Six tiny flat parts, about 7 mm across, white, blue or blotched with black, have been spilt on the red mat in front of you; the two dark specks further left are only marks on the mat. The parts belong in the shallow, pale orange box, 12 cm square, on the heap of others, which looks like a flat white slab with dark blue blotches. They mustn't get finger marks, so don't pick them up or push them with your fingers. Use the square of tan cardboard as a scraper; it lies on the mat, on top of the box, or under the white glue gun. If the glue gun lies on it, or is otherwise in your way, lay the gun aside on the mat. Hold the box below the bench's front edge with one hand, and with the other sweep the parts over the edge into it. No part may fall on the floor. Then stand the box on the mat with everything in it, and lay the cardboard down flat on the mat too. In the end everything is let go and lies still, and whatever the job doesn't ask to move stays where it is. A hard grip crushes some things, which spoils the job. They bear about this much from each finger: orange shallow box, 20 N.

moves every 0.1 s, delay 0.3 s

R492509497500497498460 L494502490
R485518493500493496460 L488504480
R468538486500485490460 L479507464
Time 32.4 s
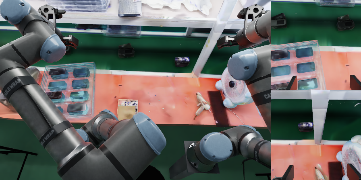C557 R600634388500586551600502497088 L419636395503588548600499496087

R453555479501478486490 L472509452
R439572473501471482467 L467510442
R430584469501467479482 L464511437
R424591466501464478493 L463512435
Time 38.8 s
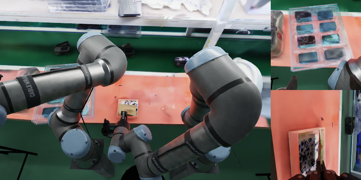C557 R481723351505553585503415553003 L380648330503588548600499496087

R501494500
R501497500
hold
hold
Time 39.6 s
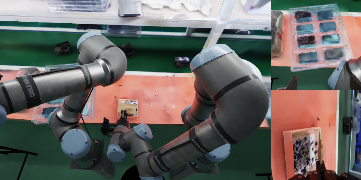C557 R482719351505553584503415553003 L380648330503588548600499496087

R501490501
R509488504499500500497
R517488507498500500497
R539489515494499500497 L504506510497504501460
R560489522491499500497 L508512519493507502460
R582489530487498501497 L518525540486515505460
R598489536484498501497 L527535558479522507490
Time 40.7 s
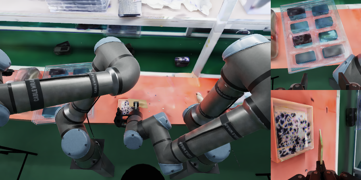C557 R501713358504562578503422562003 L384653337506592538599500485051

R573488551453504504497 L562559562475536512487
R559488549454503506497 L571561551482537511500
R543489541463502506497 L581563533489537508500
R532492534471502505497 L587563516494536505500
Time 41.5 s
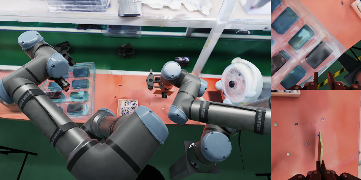C557 R537709380504596528509472596003 L411679363501600501576500435020

R502501502 L607569476500539500500
L607569474500539500500
L606568474500538500500
L605567474500538500500
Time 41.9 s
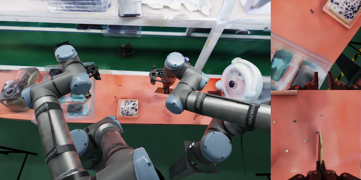C557 R539708383502598521510479597003 L436695361500600500552500414020

L595561476500534500500
L585554478500530500500
L566543482500523500500
L550533485500518500500
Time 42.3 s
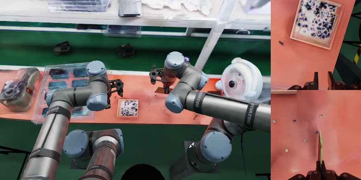C557 R540709383502598520510480597003 L462711355500600500522500402020

L532521490500511500500
L519513494500507500500
L510507496500504500500
L505504498
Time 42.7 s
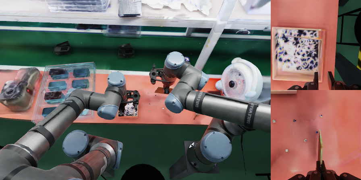C557 R540709383502598520510480597003 L479722351500600500500500400020

L503502499
hold
hold
hold
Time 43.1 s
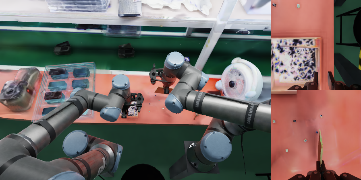C557 R539709383502598520510480597003 L482725350500600500496500400020

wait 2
L500510501
L501520503
L501527503
L501531503
R500507496500496500497 L500528502
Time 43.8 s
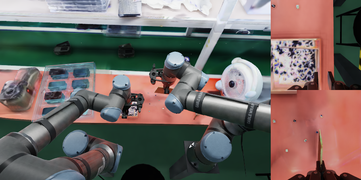C557 R540709383502598520510480597003 L483725350500600500495500400020

R501514493500493500497 L500524501
R501520491500491500497 L500516500
R501523490500491500497 L500510500
R501521492500493500497 L500505500500500500482
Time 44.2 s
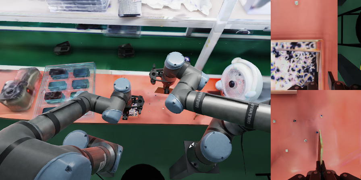C557 R539709383502598520510479597003 L483731351500600500495500400020

R500518495500495500497 L500503500500500500481
R500513497 L500501500500500500481
R500509498
R500507499 L500499500
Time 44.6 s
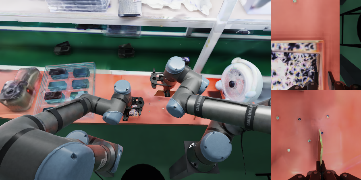C557 R540713381501598521503479598003 L483735351500600500495500400020

R500506499
R500504499
R500503499 L500498500
hold
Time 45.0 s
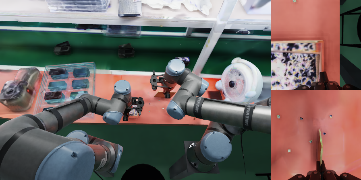C557 R540716380500598521501479598003 L483736351500600500495500400002

hold
hold
hold
hold
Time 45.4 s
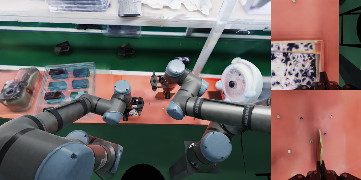C557 R540717380500598521501479598003 L483735350500600500495500400002

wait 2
L500497500504500500498
L500493500508499500498
L501491499512499500498
L502491497514498500498
L505492491511498500498
L508492486508499500498
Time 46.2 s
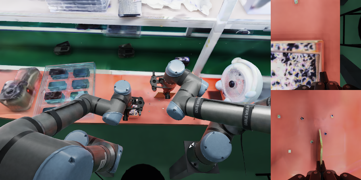C557 R540717380500598521500479598003 L483734351500600502496502400002

L515495474505499500498
L521497463
L532498446
L541499431
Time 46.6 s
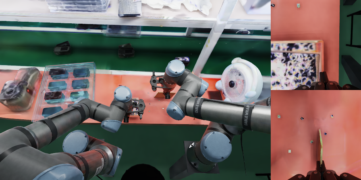C557 R540717380500598521500479598003 L484732349500599512497512401002

L546500422
L550499418
L546500422
L543501428
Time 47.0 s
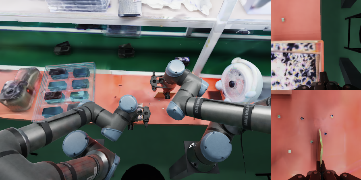C557 R540717380500598521500479598003 L492731338500599514497514401002

L540504440
L539507449
L541513462
L543517471
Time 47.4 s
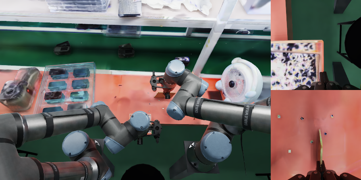C557 R540717380500598521500479598003 L503731319500599514497514401002

L547524481
L551529488
L548533493
L545536496
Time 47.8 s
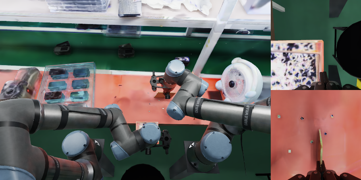C557 R540717380500598521500479598003 L513733309500599514497514401002

R500500501 L536540498
R500501501 L528543500
R500501501 L519543501
R499502500 L512542502
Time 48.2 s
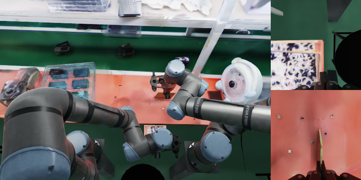C557 R540717380500598521500479598003 L525741307500599514497514401002

R499502500 L507535506
R499503500 L504528509
R500503500 L502519517
R500503499 L501512524
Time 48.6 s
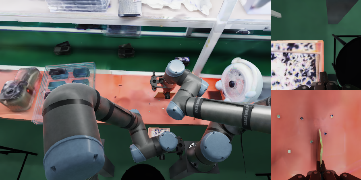C557 R540718380500598521500479598003 L530751307500599514497514401002

R501503499 L500507526
R501502499 L500504526
R501502499 L500502520
R501502499 L500501513
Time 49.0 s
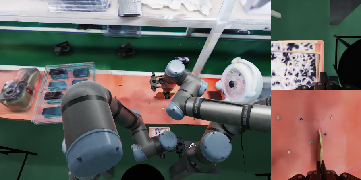C557 R540718380500598521501479598003 L531756310500599514497514401002

R501502499 L500501507
R501502499 L500501504
R501502498 L499501502
R501502498
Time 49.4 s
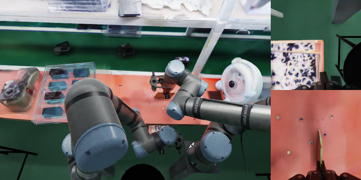C557 R539718381500598521501479598003 L531756315500599514497514401002

R501502498
R502502498
R502502499
R502502499
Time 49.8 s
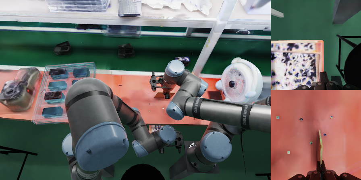C557 R539718381500598521501479598003 L532756316500599514497514401002

R501501499
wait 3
R498501491500504500497
R496501484500509500497
R492500470500514500497
R488500459500518500497
R487500450500518500497
